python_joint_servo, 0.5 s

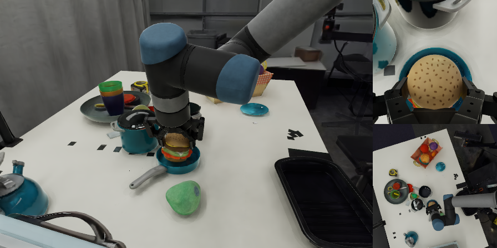R joints -192 -55 100 -142 -111 71, 641 -92 61, 3 -37 -93, -100 -9 0, 63. Camera 507 404 403, 19 -85 -49, -98 -21 -1
arm.servo_j([-3.355, -0.964, 1.751, -2.480, -1.936, 1.246])
arm.gripper.move(0.063)

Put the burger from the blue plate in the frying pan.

arm.servo_j([-3.356, -0.940, 1.757, -2.501, -1.935, 1.245])
arm.gripper.move(0.082)
